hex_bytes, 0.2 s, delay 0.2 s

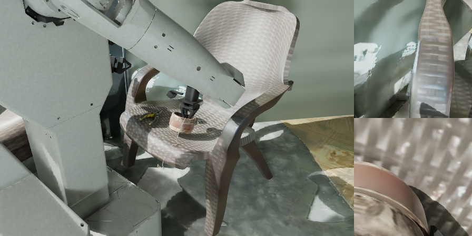R 38 718 1195, -19 95 -23, 45 29 84, 20. L -240 536 1371, 61 33 72, 76 0 -65, 89. Camera 808, 0 51 86, 100 0 0

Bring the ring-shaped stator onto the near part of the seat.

8197CA8457F2801808FFF800800800800800800025
